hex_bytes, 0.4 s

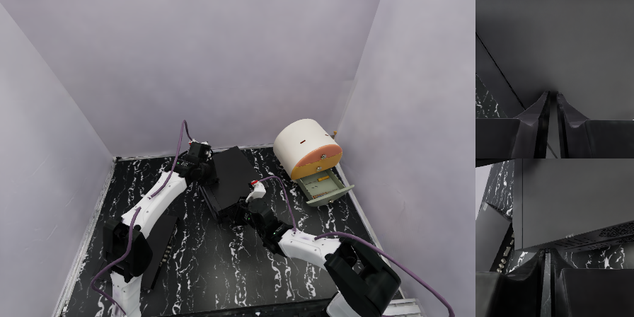R -51 748 397, -60 35 72, 73 60 31, 4. L -109 720 513, 24 77 59, 94 -33 5, 9. Camera 873, -2 76 65, 100 3 0

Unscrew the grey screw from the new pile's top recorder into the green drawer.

7FD7DA7FF6A0841470FFF8007FF800800800800E6F
